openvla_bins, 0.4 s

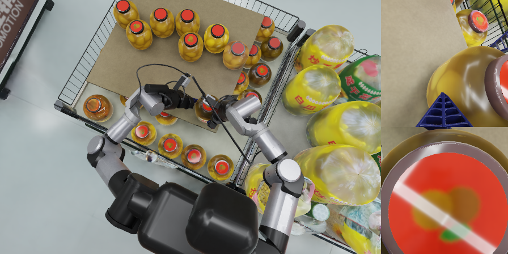R 110 -71 1180, -35 -6 94, 54 -83 15, 103. L 29 -128 1169, 70 -12 70, 65 50 -57, 0. Camera 1367, 0 -17 -99

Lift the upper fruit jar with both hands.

130 129 127 128 128 128 255 126 127 129 128 128 128 0
